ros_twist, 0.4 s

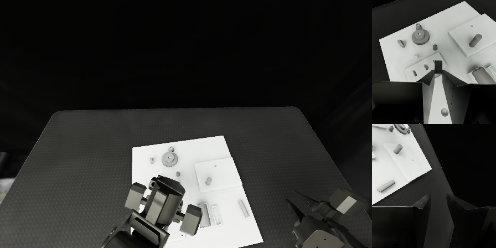R 321 -257 179, 88 16 -46, 47 -45 76, 25. L 366 49 95, 59 -18 -79, -39 -92 -8, 10. Camera 232 25 602, 61 -6 -79, -7 -100 3

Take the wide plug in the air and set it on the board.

right_twist: {linear: {x: 0.000, y: 0.000, z: 0.000}, angular: {x: 0.00, y: 0.00, z: 0.00}}
right_gripper: {position: 0.026}
left_twist: {linear: {x: -0.077, y: -0.028, z: 0.063}, angular: {x: 0.18, y: -0.42, z: -0.96}}
left_gripper: {position: 0.007}
